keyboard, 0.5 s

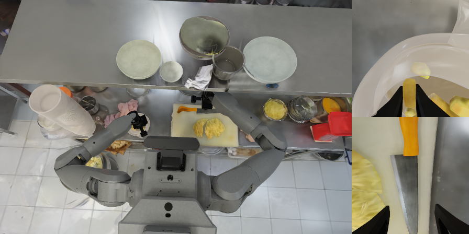R 217 1278 511, -2 100 -1, 6 1 100, 53. L -214 1386 404, 14 99 7, -91 16 -38, 15. Camera 1409, 1 95 32, 100 -1 0

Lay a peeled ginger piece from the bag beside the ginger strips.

R> z2 L> r56 s4 x15
